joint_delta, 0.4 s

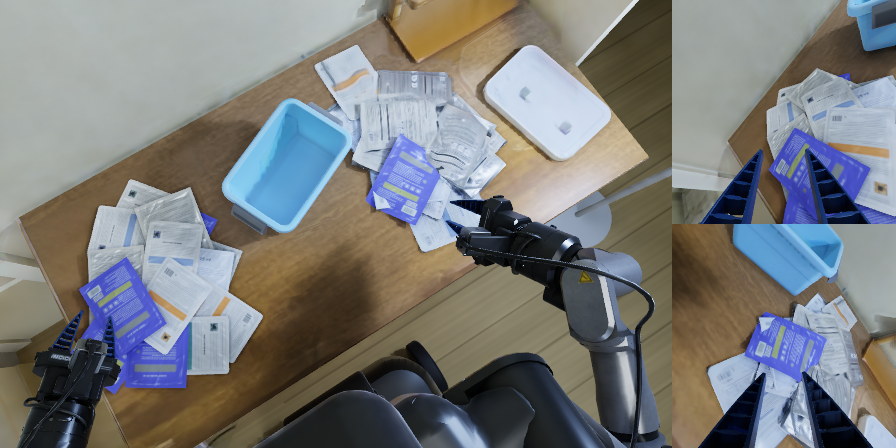R joints 38 -25 -40 -127 97 -60 -3, 251 -395 143, 72 24 -65, 65 -54 53, 35. L joints 11 42 6 -123 -116 -42 -34, 418 253 174, 78 -42 -47, -62 -62 -48, 41. Camera 191 -97 1009, 18 -11 -98, -53 -85 0

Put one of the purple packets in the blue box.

R458508525634390492123499 L523571482617783554957493
